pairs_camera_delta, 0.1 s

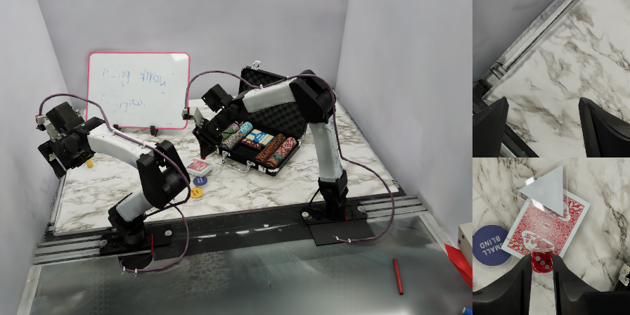R -113 -20 1365, -68 53 51, 12 -61 79, 17. L -494 29 1173, -62 25 74, 57 -51 65, 61. Camera 928, 0 -78 -63

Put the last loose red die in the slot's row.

R: position x=+31 y=-18 z=+12 rotation rx=+0.9 ry=+3.4 rz=+3.7 grip=-7 | L: rotation rx=+0.0 ry=+0.1 rz=+0.0 grip=+1
